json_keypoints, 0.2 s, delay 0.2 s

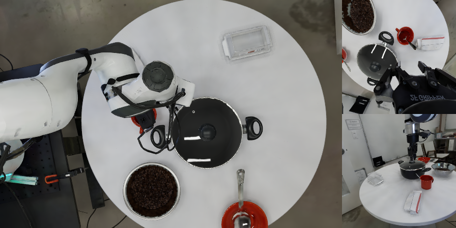R 566 62 224, 3 -2 -100, -29 96 -3, 59. Camera 547 -76 1386, 2 7 -100, 98 -22 1
{"arm": {"points": [563.1, 64.9, 343.8, 577.7, 24.4, 224.9, 554.9, 100.4, 222.8]}}

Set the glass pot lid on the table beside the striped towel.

{"arm": {"points": [602.9, 25.4, 342.7, 614.7, -12.7, 222.7, 590.7, 63.7, 222.7]}}
